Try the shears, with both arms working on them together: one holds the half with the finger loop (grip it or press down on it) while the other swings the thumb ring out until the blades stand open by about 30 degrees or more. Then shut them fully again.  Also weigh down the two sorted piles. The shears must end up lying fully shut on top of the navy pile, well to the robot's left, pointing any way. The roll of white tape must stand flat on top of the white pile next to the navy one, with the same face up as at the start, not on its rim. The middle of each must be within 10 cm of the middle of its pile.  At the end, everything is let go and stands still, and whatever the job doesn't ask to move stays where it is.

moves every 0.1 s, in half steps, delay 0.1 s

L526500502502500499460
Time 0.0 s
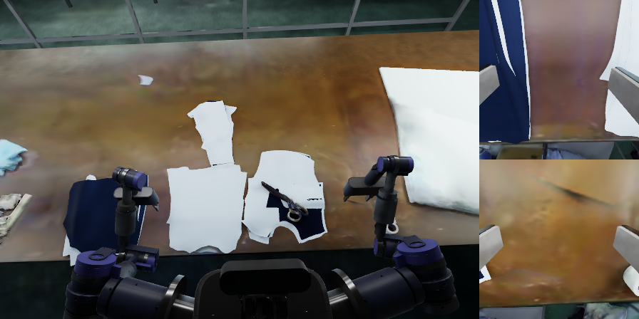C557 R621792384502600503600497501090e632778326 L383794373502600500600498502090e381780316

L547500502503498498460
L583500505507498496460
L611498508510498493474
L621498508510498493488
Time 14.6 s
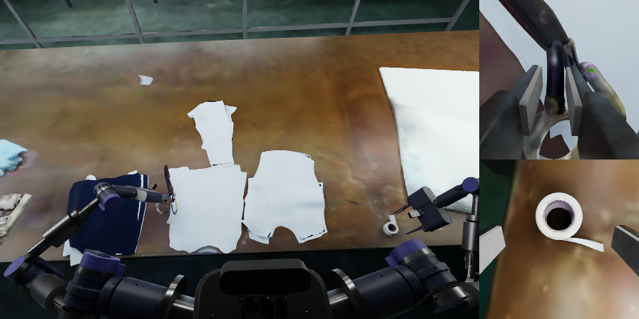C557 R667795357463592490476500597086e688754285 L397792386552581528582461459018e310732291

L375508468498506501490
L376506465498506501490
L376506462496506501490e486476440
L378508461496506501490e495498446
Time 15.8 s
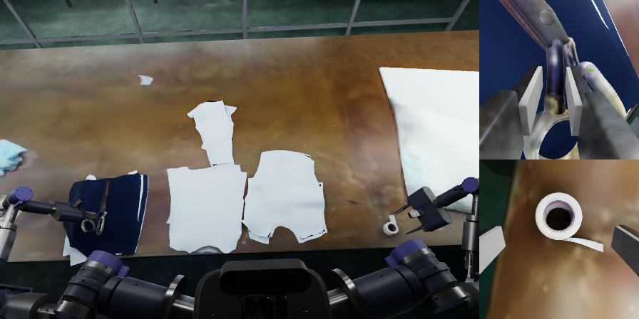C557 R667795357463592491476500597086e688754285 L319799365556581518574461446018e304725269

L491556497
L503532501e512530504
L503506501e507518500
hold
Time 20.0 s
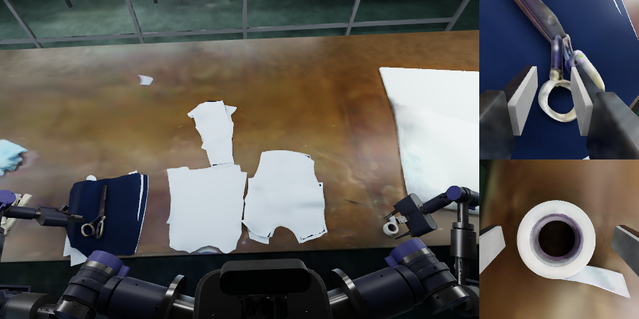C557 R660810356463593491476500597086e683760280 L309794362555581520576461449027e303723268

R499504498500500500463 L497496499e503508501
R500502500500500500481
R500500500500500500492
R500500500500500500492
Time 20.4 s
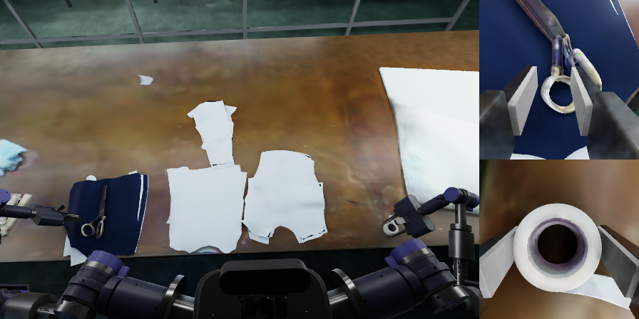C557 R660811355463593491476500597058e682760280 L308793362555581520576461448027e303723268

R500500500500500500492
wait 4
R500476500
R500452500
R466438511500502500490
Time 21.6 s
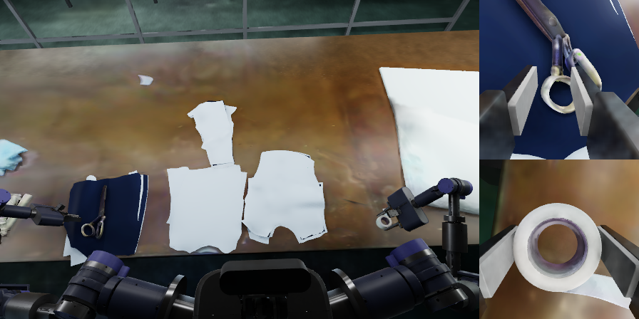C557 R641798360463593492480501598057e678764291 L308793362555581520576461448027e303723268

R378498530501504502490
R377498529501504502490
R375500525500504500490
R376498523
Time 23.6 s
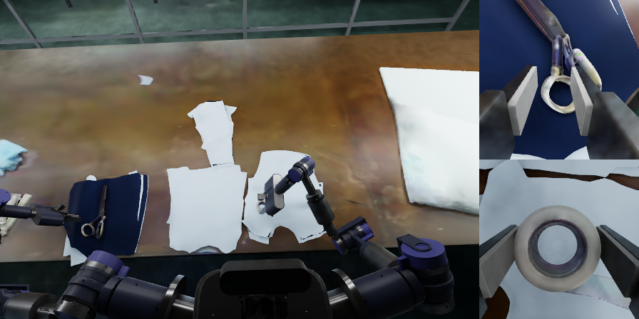C557 R507798378463593501502500600057e588775330 L308793362555581520576461448027e303723268

R373496508500504500490
R374496509500506500490
R370498507498506501490
R372496506500504500490
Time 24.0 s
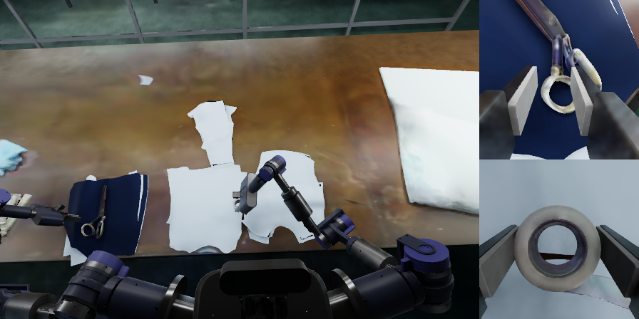C557 R480798381463593502507501600057e570765333 L308793362555581520576461448027e303723268

R374498509500504500490
R390518508501504502490e441444515
R404538504501504502490e455452511
R450542504
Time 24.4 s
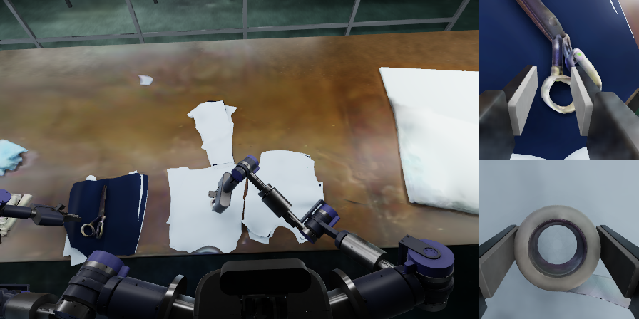C557 R456802383463593504511500599057e557756334 L308793362555581520576461448027e303723268

R488544501
R498534501
R500526500
R502512499
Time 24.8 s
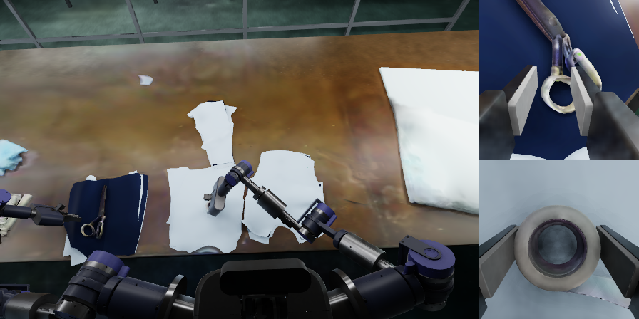C557 R453809382462592504511500599057e556754334 L308793362555581520576461448027e303723268

Re504498509
Re504496509
hold
hold
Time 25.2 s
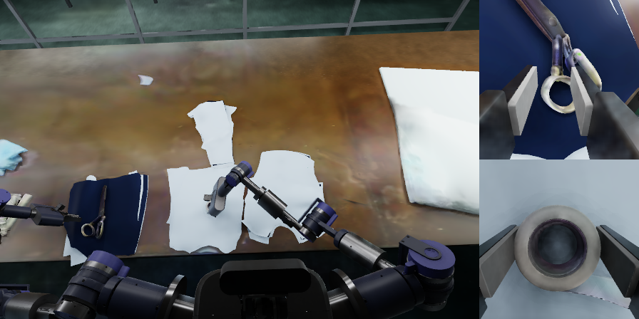C557 R453809382462592504510500599057e556755335 L308793362555581520576461448027e303723268

hold
R500500500499500498529
R500500500499500498529
R500500500500500500514
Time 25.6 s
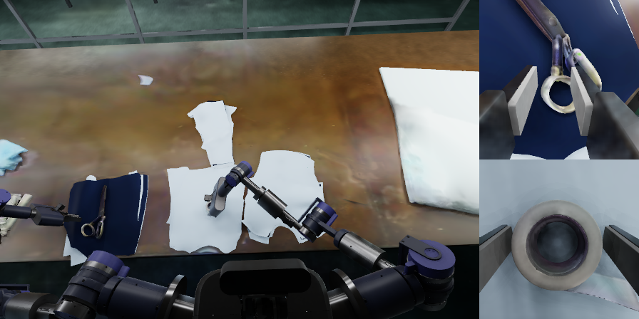C557 R454810382463593504511500599086e556754335 L308793362555581520576461448027e303723268

hold
hold
hold
R507480500
R516460499
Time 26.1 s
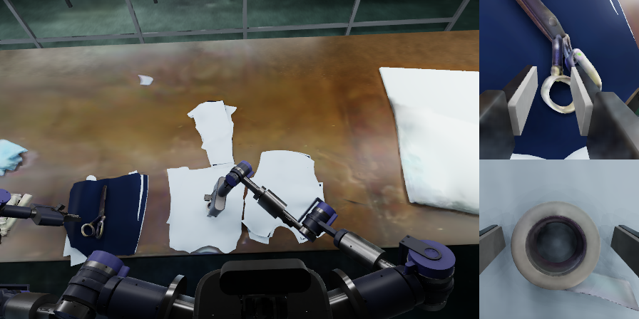C557 R454808382463593504510500599086e557754336 L308793362555581520576461448027e303723268

R522440497
R529428497
R528436498
R522450500
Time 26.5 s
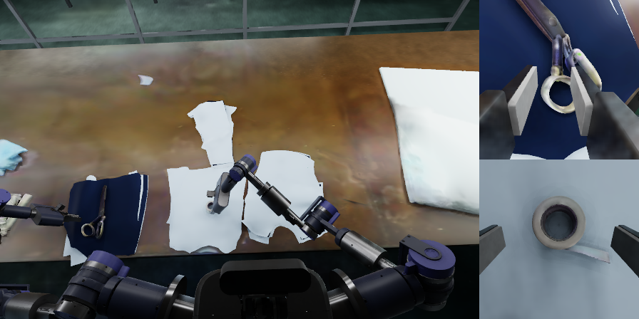C557 R460795381463593504510500599086e559754338 L308793362555581520576461448027e303723268

R510474501e511496517
R502494499e509498513
hold
hold
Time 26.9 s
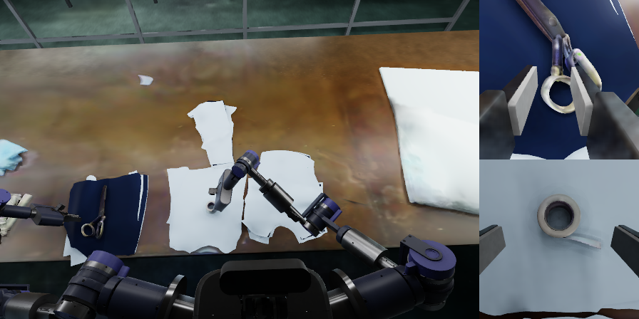C557 R461791381463593503510501599086e560753340 L308793362555581520576461448027e303723268

hold
hold
hold
hold
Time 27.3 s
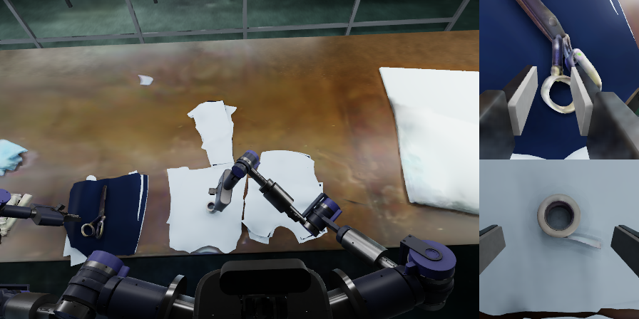C557 R461791381463593503510500599086e560753340 L308793362555581520576461448027e303723268

hold
hold
hold
hold
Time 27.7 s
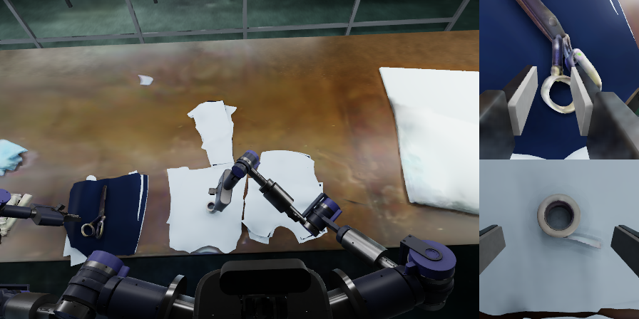C557 R462791381463593503510500599086e560753340 L308793362555581520576461448027e303723268

hold
hold
hold
hold
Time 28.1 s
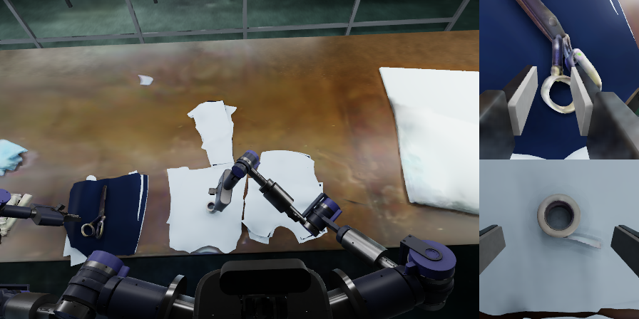C557 R462791381463593503510500599086e560753340 L308793362555581520576461448027e303723268

done
